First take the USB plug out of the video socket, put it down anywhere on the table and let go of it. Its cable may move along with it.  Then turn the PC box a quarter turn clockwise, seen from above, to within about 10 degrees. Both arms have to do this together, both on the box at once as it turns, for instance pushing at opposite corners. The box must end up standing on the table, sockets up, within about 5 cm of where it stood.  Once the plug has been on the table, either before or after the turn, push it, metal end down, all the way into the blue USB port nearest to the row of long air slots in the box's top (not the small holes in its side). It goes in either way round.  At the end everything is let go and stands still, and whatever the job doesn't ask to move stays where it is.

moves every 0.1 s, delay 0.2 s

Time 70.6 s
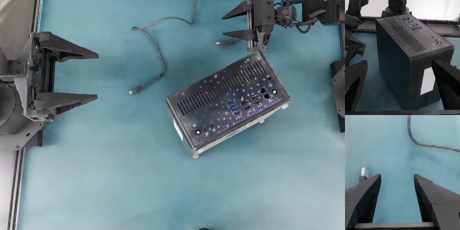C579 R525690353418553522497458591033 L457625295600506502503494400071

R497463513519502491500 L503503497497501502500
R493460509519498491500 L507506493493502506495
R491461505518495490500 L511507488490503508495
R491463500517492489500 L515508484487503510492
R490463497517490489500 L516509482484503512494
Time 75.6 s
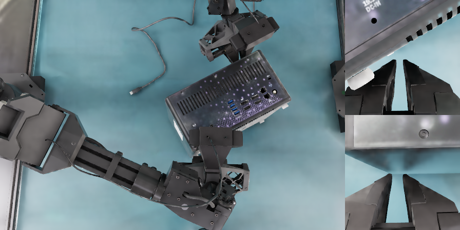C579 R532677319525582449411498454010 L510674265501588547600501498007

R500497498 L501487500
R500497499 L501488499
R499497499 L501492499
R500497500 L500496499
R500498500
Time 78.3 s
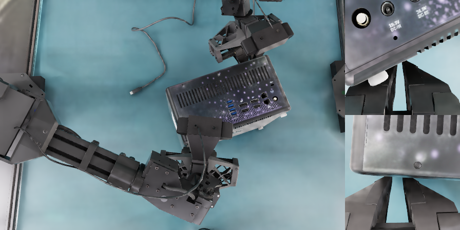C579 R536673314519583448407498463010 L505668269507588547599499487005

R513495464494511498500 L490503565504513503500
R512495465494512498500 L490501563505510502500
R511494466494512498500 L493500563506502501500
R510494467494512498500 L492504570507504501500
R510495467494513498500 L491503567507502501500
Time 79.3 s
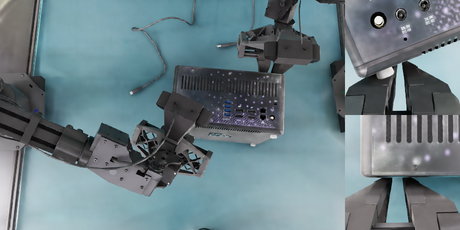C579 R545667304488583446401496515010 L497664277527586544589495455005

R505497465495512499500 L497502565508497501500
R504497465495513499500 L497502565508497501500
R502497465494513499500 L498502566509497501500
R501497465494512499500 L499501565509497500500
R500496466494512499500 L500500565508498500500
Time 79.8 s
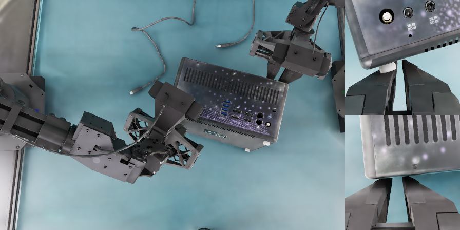C579 R546665300475584451408494538009 L495663281533584543585494448004

R499496466494513500500 L501499565508499500500
R498495467495513500500 L502499564508500500500
R496494467495513500500 L502498564507502500500
R495494468495513501500 L504497563506505500500
R494493470495514501500 L505498561506507500500
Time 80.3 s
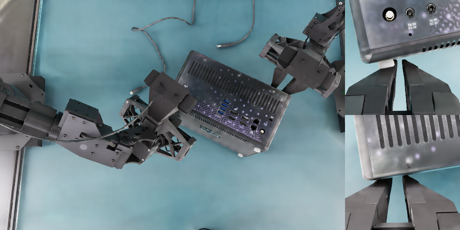C579 R547663295463583459420494560009 L494662286540581542578493438005

R493493471495514502500 L506497558505508499500
R491491473495514503500 L507497555505509499500
R490491475496514503500 L512499559506516499500
R488494479497515502500 L513500556504515498500
R485494479497515503500 L514497556505515498500
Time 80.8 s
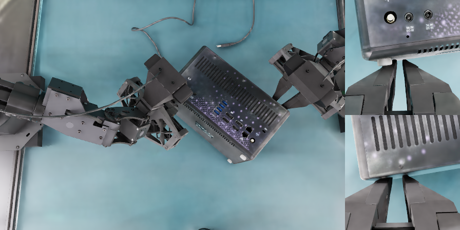C579 R546660288452582468438494578009 L493659291548580535565494424005

R485493480498514504500 L515497552503516497500
R485492479498514503500 L527502561506528497500
R488493482498510502500 L524503563504519496500
R485492486499507504500 L515502549502506497500
R489493494500504504500 L505504529
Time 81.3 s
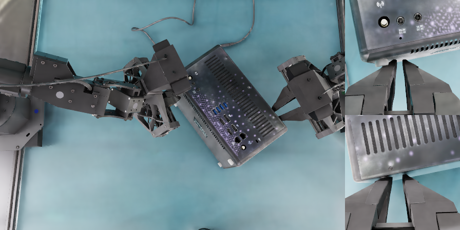C579 R544658282445581479460496591009 L495656296558579522540496409005

R495494499500501504500 L498504518
R501493503499500504500 L494503513501497499500
R505496506499500503500 L491504509
R507505509 L491508501
R506510509 L493513496
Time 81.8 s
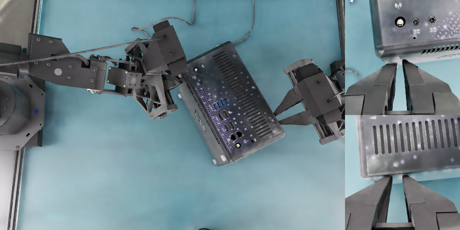C579 R545654280440577480463495593009 L495653303561576521537496407005

R504511507 L496515494
R503511507 L497515493
R503511507 L498515492
R503511507501501497500 L498515492
R503512507501501497500 L497515492
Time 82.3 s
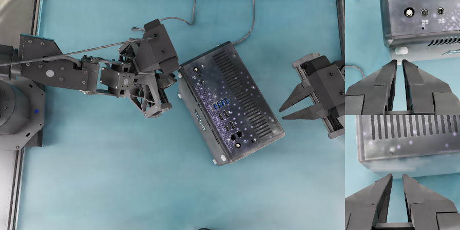C579 R548655282439577480463495593009 L493654303561576522539496408005

R501511505 L498515493
R499510504 L499514495
R498510502 L501514496
R497511502 L502515497
R495511502 L503516497
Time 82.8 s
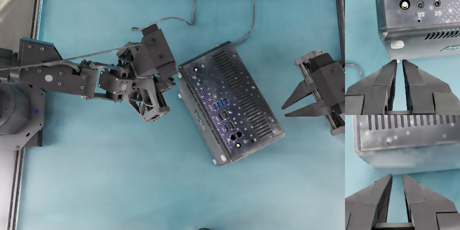C579 R549655284440577480463495593009 L492655302561576522539496408005

R500500500500500500500 L500500500500500500500
R500500500 L500500500
hold
R497506501 L501508499
R497506501 L502509499
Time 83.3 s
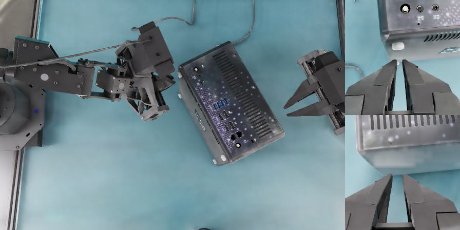C579 R550654284439576480463495593009 L492653302563574523539495408005

R496506501 L502509499
R497506500 L502509499
R497504500 L501507499
R498502500 L502504499
L501502499
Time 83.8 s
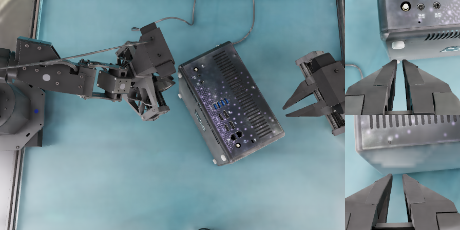C579 R550655284440577480463495593009 L492654302562575523539496408005

hold
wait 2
R503500505500501501500 L500498499498501499500
R506500510501502502500 L499497497497502499500
R508504524504506503500 L495493495493505497500
R508511534506509504500 L492489495490506495500
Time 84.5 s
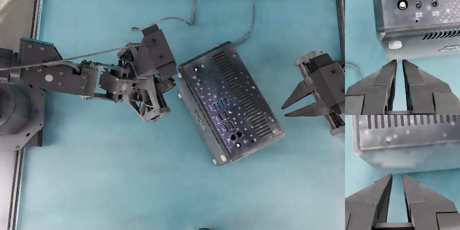C579 R549655284439577481463494593009 L492655301562576521537495407005

R502517540509512504500 L489486494490506491500
R497519540511513505500 L488486492490506489500
R496517532510510504500 L490488491492505490500
R493519532509509505508 L493489490494504489500
R490522534509509505508 L495489488496504488500
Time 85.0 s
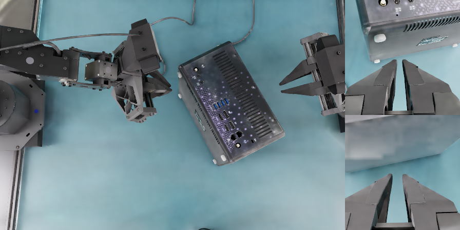C579 R549659298432574498478482596009 L490650297571570504524481405005

R490521533508509505500 L496490488497504488500
R490522531506507504506 L498492488500504489500
R490523533505506504505 L500495487502504489500
R489524536505507504500 L502495487503504489500
R495517524503505503500 L500498491502502493500
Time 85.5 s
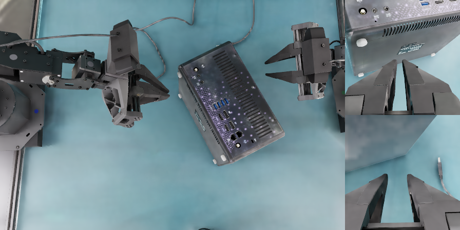C579 R543668314427566516493469595021 L489644291583555495511475404005

R495518522501503502505 L499499494503501493500
R493521525500502503505 L499500495504500491500
R491525532499503503500 L500499494506501489500
R496519522 L498501495505501493500
R495520519498497502500 L498503497504498494500
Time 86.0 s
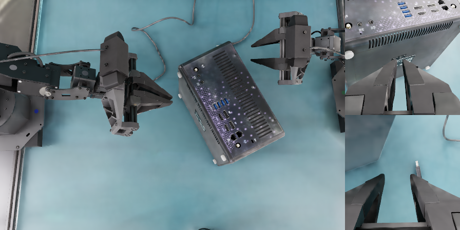C579 R538675326424561522502467595026 L490642288591542497506480402005

R492523520496495503500 L498504497504495493500
R491523525495495503500 L498506497503493493500
R490526523494493502500 L498506497502488493500
R490529521492490501500 L498506498501484494500
R495520514494493500500 L497507499500488497500
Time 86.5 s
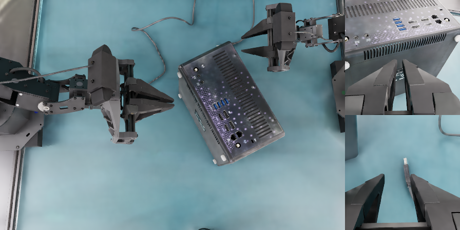C579 R535685334422560515497472596026 L491640286595531504509484402005

R497513509496495500500 L497507500500486500500
R497511506497496499500 L499505501501483501500
R498506505498498500500 L500501496502481504500
R500502504 L501500494502481507500
L503498490502481510500
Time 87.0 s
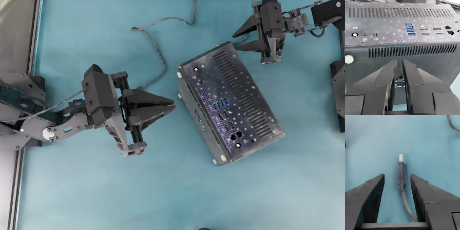C579 R532694339421562502488481597026 L491640285593526526530485406005

R501497500 L504495487501482511500
R501497500 L507490478502484507500
R501497500 L509489475503487504500
R501497500 L508490477504491501500
R501497501 L507490481504494499500
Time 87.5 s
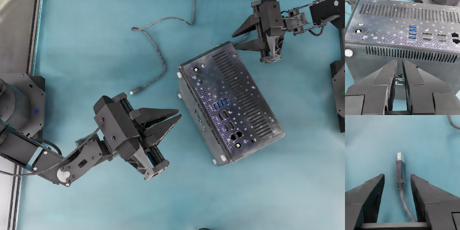C579 R532694340421562502488481597026 L494637279579534550555494417005

R501497500 L507491485504495497500
R501498500 L506491487503496496500
L505492488503498496500
L504492490503499497500
L504493492502499497500
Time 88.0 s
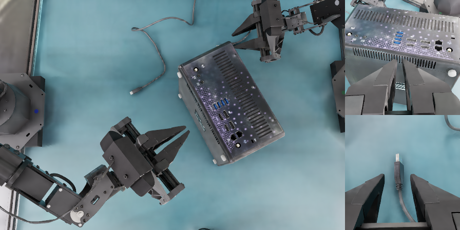C579 R532694340421561502488481597026 L498633271575530559563497422005

L504493492502499497500
L504494492502499497500
L503493492502499496500
L502495494502499497500
L501496496
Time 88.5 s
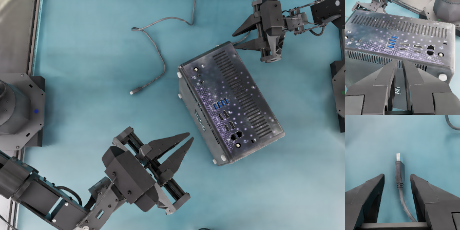C579 R532694340421561502488481598026 L499631268573526563566497425005

L501496498
L501496499
L501497499
hold
hold
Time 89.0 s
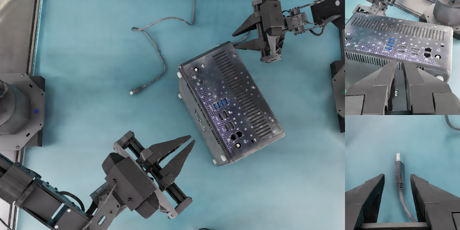C579 R532694340421561502488481598026 L500631267573524564566497425005

hold
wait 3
R493508502502499500500
R486516503505498500500
R483519503506499500495
R484518501505499500495
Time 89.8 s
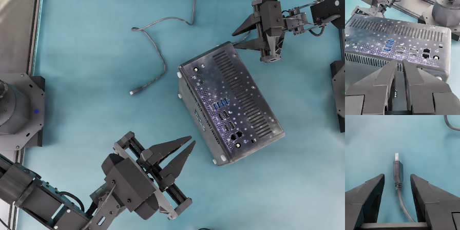C579 R532695341421561504488479597026 L500631266574524563566497425005

R489514501503499500500
R493511501
R495507501501500500479
R495504500501500500479
R495503499500499501492
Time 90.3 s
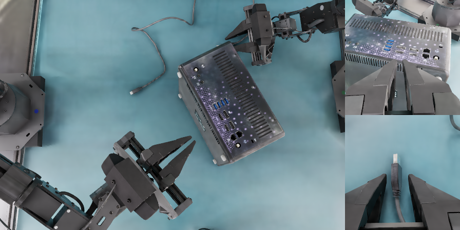C579 R528700342421561507487473595015 L500631266574524563566497425005

R496503499500499500495
R496502500500499500495
R497502500500499500495
R498500499
R499496499
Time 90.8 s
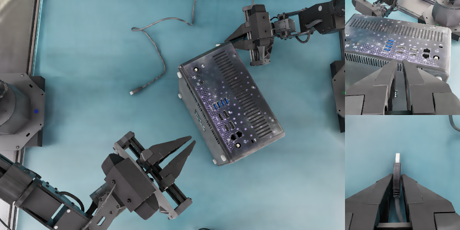C579 R527701342421560507487472595007 L500631267574524563566497425005

R501490501501503499495
R503483502502506498495
R508479504502511497495
R513479506502515496495
R518479508501518493495
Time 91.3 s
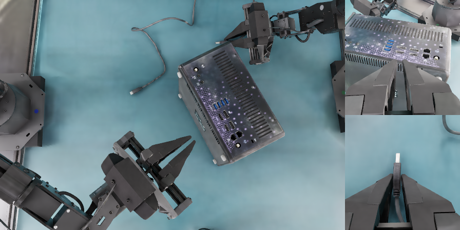C579 R527698343422562511490470595007 L500630267574524563566497425005

R520478509501520491495
R521473509499519488495
R521469508497518486495
R515468511499515488495
R505470505498508491495
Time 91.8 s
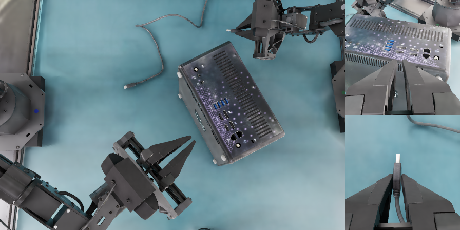C579 R535689346438572531511469594007 L500630267574524563566497425005

R502468501493508491495
R497465496486510491495
R494463494484510491495
R490465492482508493495
R488467491480507494495
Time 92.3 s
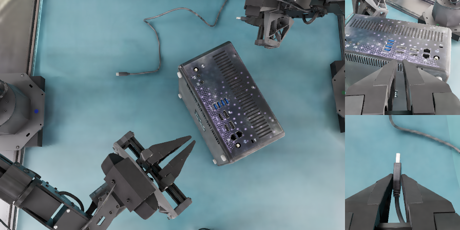C579 R539676347460587530521477595007 L500630267574524563566497425005

R484467489479507494495
R482468489480508492495
R478468488482509490495
R475468486483510489495
R473469482485510488495
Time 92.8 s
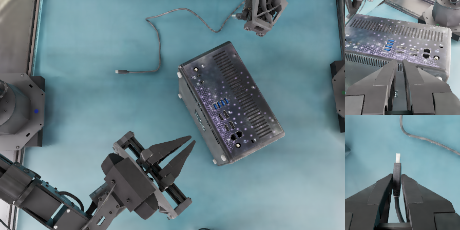C579 R533664342472596509529500596007 L500630267574524563566497425005

R471469479487510487495
R473470478488511486495
R475470478489511486495
R479470475489512486495
R483469473490512485495
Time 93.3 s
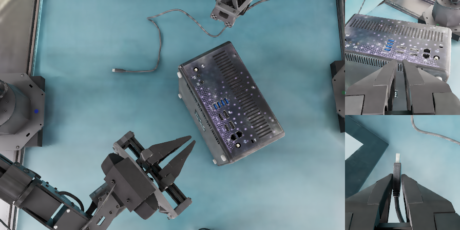C579 R521652334493599491548512587007 L500630267574524563566497425005

R487470469490511485495
R491471466489511486495
R495473463489511486495
R497475462489511486495
R500479460489511486495
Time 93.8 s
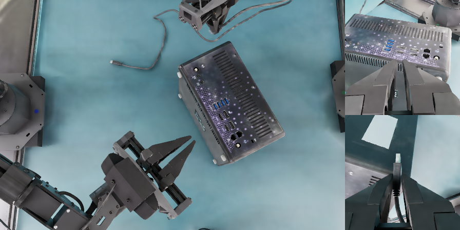C579 R514640319514595472570510571007 L500630267574524563566497425005

R503482457489511486495
R507489457490510486495
R509494460491509488495
R508497469493506491495
R509499475495504494495
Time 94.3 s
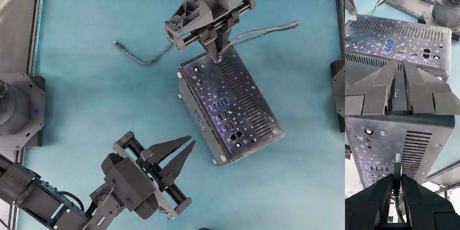C579 R513635302527585454583503555007 L500630267574524563566497425005

R510499479496503496495
R510498482497503497495
R510493484498502499495
R509492487499502499495
R508490490
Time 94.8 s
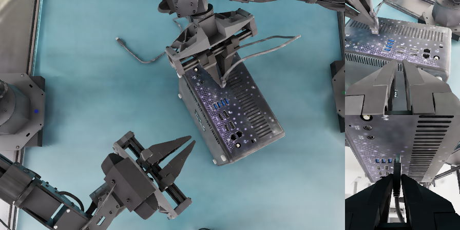C579 R515639293533579448586498550007 L500630267574524563566497425005

R508490492
R508490492499501501495
R508491491
R508492491
R507491493
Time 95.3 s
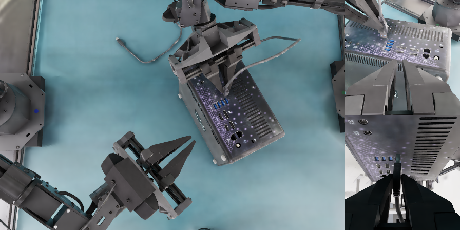C579 R516640290533578446587496549007 L500630267574524563566497425005

R506489495
R506489498
R505488498
R505488498
R505488498
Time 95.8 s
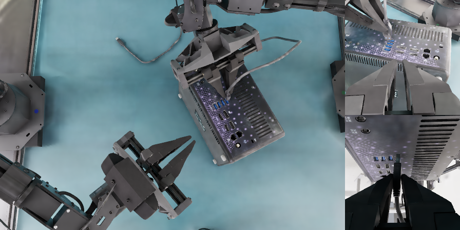C579 R517641288533577446587496549007 L500630267574524563566497425005

R504491499
R503495499
R502498499
hold
hold
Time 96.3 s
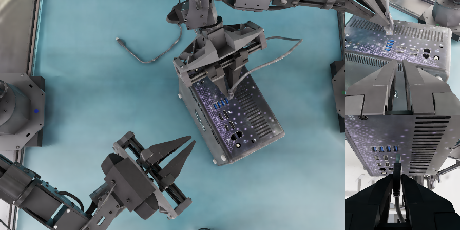C579 R518638288532578446587498549007 L500630267574524563566497425005

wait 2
R499502500
R498503499
R498505499
R498506498
R498506499
R498506500
R498505501
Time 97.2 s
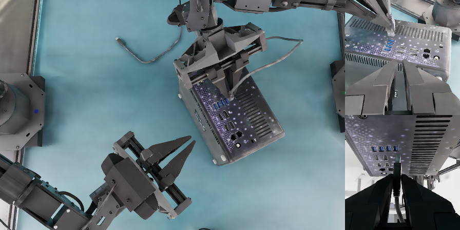C579 R518639287532578446587498549007 L500630267574524563566497425005

R498505501
R498504501
R499504501
R499504501
R498504501
R499504501
R499503500
R499503501
